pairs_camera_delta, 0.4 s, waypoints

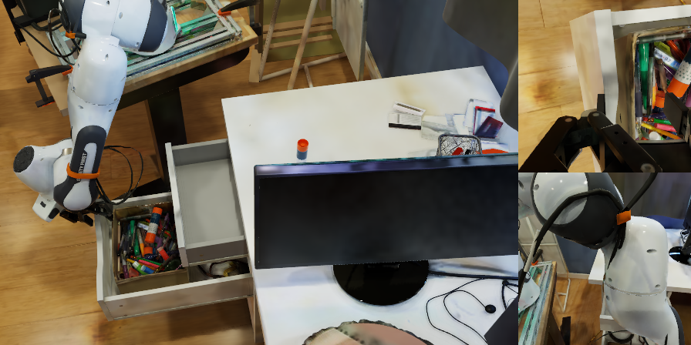R -445 133 1684, 31 49 81, 95 -24 -22, 60. Camera 1205, 0 -58 -81

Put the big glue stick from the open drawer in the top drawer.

position x=+115 y=-34 z=+13 rotation rx=+9.1 ry=+7.1 rz=+16.3 grip=-15
